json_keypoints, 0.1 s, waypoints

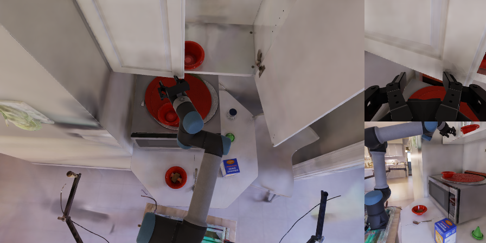R 661 217 712, 78 53 -34, 56 -83 0, 60. Camera 140 55 1596, 36 7 -93, 19 -98 0
{"arm": {"points": [567.2, 154.1, 753.2, 638.3, 250.4, 712.4, 682.9, 184.6, 712.3]}}

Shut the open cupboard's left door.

{"arm": {"points": [571.7, 154.9, 754.0, 643.3, 251.0, 713.3, 687.8, 184.5, 713.4]}}
